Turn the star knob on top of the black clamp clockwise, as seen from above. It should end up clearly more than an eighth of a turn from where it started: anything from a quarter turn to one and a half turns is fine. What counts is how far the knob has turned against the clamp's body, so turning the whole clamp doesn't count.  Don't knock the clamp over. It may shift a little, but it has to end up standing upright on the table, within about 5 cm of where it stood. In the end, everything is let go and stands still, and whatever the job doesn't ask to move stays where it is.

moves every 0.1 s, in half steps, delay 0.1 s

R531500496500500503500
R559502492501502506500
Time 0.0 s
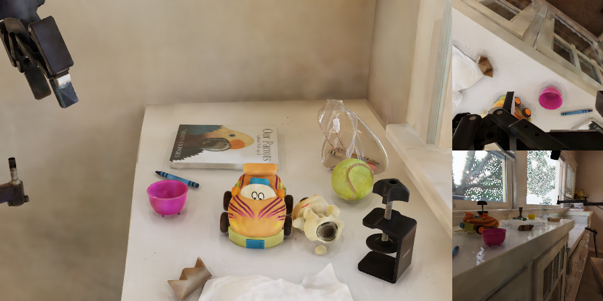C525 R451572436529596498443519580088e349512349

R588502489501502506500
R582498492
R590496494498498506500
R595494494500498507500
R606492493500498507500
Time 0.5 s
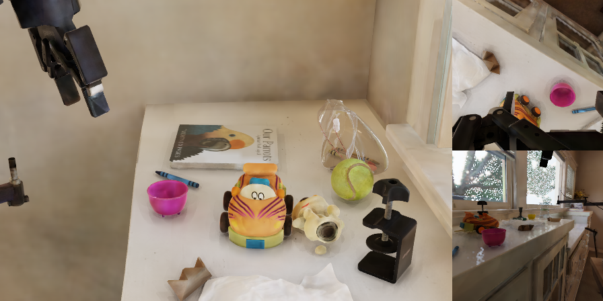C525 R461574434525597498444516581088e355509353

R588492494
R590492494499498504500
R595492494499498504500
R604492492499498504500
R586492493
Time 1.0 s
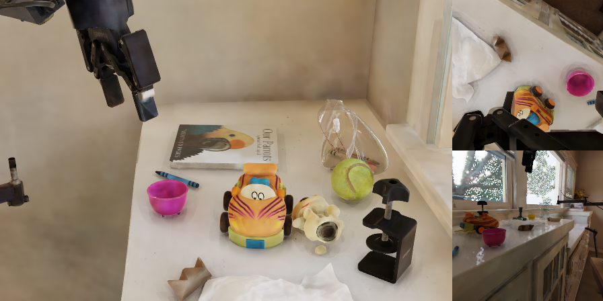C525 R475574432521598499444513582088e366504359

R590494494499498504500
R595494494499498504500
R607494491498498506500
R589494492
R592496492498498506500
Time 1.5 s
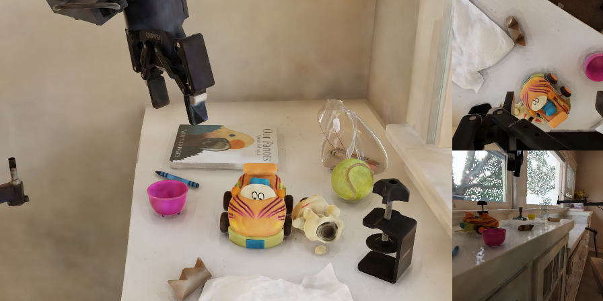C525 R490574430517599499445510583088e378502364

R594496492498498506500
R603494488498498506500
R583494487498498506500
R585496484497498508500
R588496484496498509500
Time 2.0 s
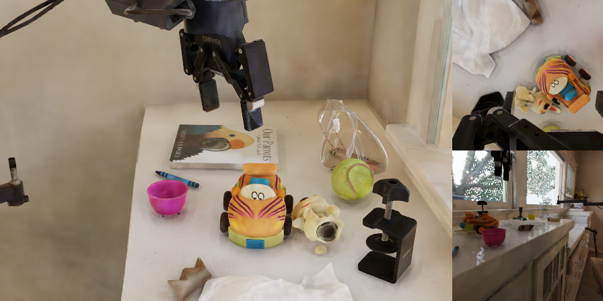C525 R505575429514599500445508583088e391501368

R598494484497498510500
R581494486497498508500
R585496487498498509500
R588498487498498509500
R597496486497498510500
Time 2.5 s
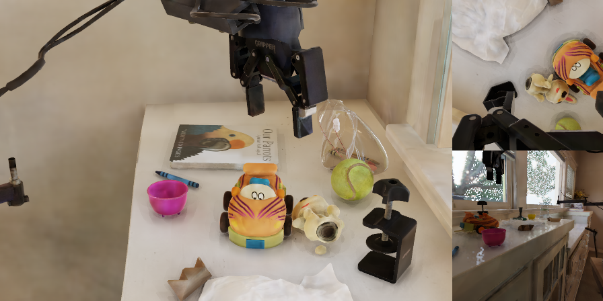C525 R519576427510599500445505584088e404503372

R580496488498498509500
R584498489498498509500
R590500488498498509500
R594498489500498510500
R581498489498498509500
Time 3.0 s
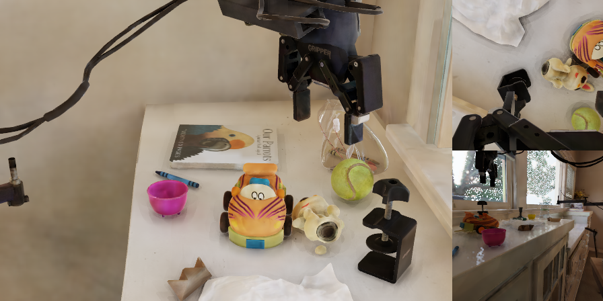C525 R533577425506600500446503584088e418508376

R576498490500498507500
R566498493500498507500
R558496494500498507500
R550494493501498506500
R543494493
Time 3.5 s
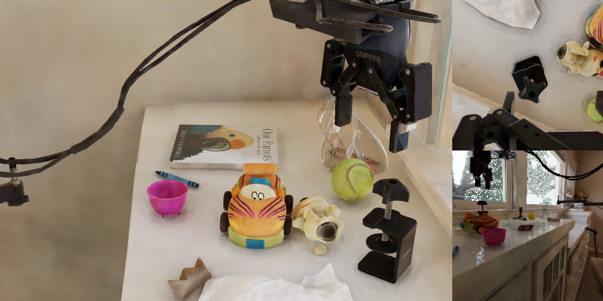C525 R544579424503600500447502585088e431515379

R538494493
R530492493
R528492493499496504500
R526492492499496504500
R526494492
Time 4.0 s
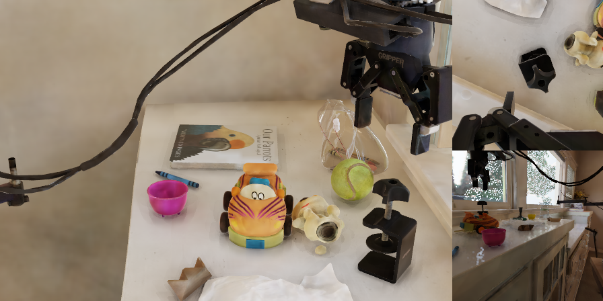C525 R550579423502600500447501585088e437520380

R522496491
R516496492
R509494492
R506492492
R503490492
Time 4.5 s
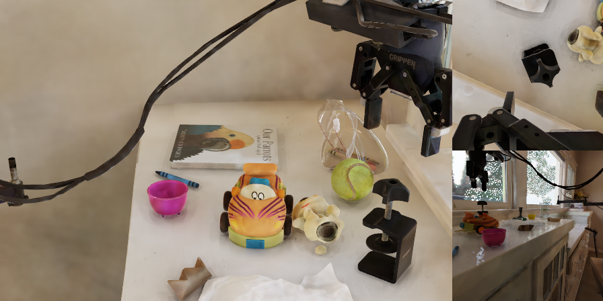C525 R552579423501600500447500584088e440522381

R502490491
R503492492
R502496494
R502500497
hold
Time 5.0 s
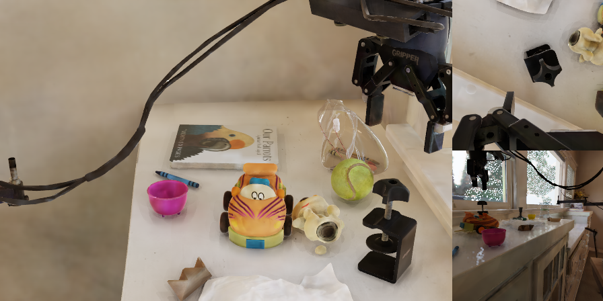C525 R553578422500600500445500584088e441523381

hold
hold
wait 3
R496526499500512500500
R491548498502522501500
R490558497500526500500
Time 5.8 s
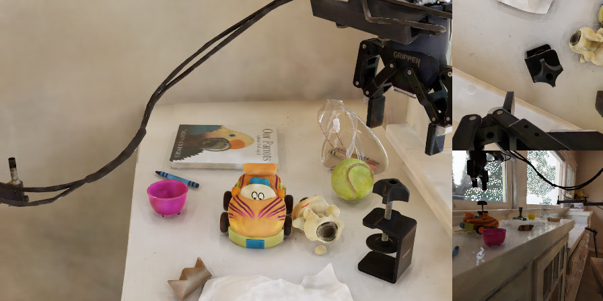C525 R553579422500600499446500584088e441523381

R493562500501530498500
R492554501501530498500
R490544503502528497500
R490534503502526497500
R489526504502522497500
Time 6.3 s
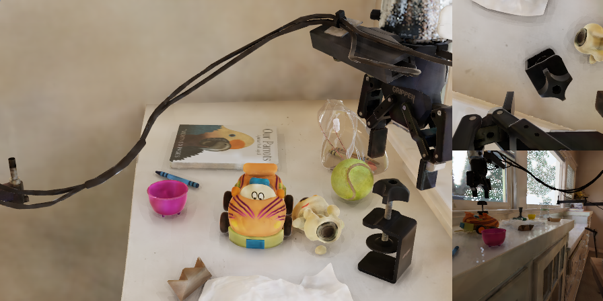C525 R553589421498600499459500591088e441523381

R489520504502522497500
R488518506502524497500
R488518506504526495500
R488520506504526495500
R488516506502524497500
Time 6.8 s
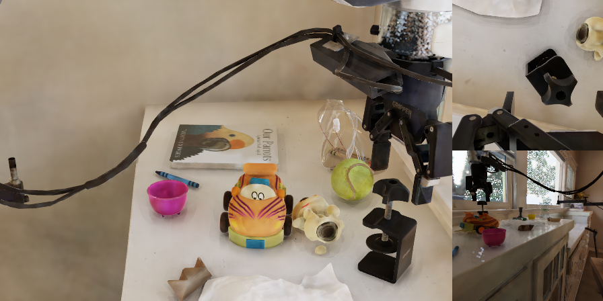C525 R553594421498600498469501595088e441523381

R485508506504518498500
R487502507504512498500
R487500507505508496500
R488500506505508496500
R488500506505508496500
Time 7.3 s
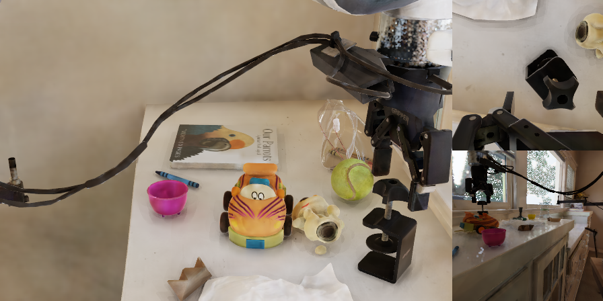C525 R553595421499600498475501597088e441523381

R486500505503506500500
R486502502
R492506501
R497508500
R500506500
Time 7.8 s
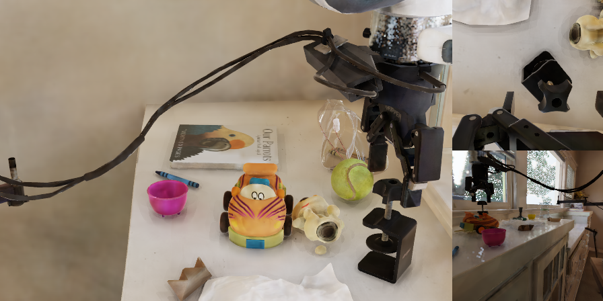C525 R551594422499600500478500598088e438521381

R503504500
hold
R503498502
R503498502
R503498502
R503498502
R503498502
R504498501
R504500501
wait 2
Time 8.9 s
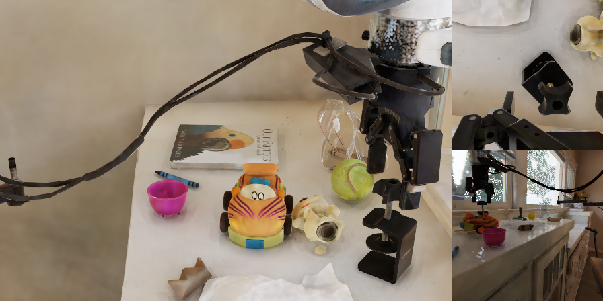C525 R551595422499600500478500598088e438521381

hold
hold
R502502501500500500460
R502502501500500500460
R500502500500500500460
R500500500500500500460
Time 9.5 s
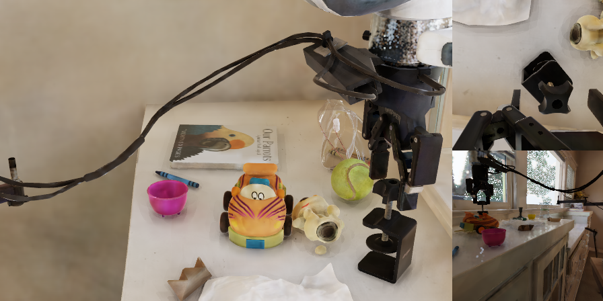C525 R551595422499600500478500598071e438521381

R500500500500500500460
R500500500500500500460
R500500500500500500460
R500500500500500500464
R500500500500500500468
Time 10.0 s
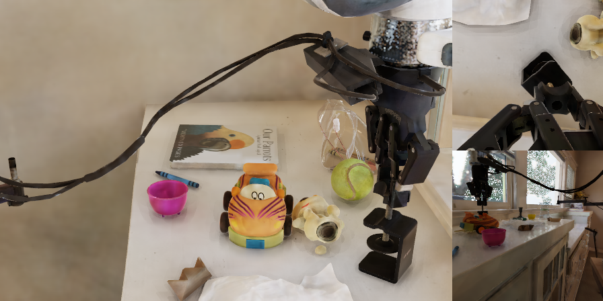C525 R551595422499600500478500598032e438521381

R500500500500500500468
R500500500500500500468
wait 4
R500504500500512500490
R500510500500524500490
R500510500500562500490
R500510500500596500490
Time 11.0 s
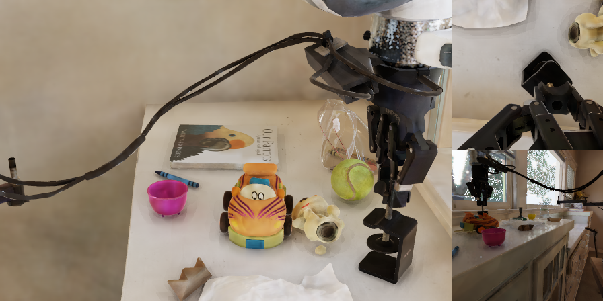C525 R551595422499600500485500599032e438521381

R500510500500626500490
R500510500500644500490
R500510500498650499490
R500510500498612499490
R498510499500616500490
